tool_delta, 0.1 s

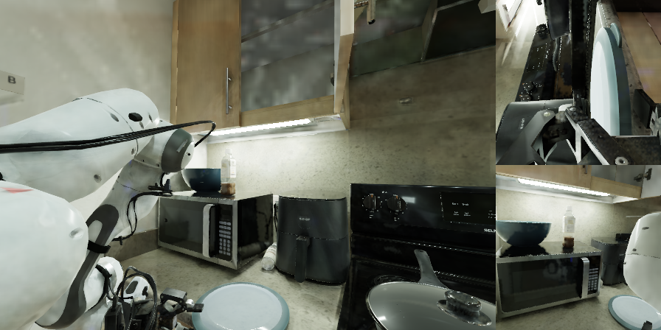R -115 357 505, 100 -1 -6, 1 100 0, 56. Camera 374, 0 -5 100, 100 -1 0

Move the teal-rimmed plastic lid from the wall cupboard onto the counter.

R500498474499500499532
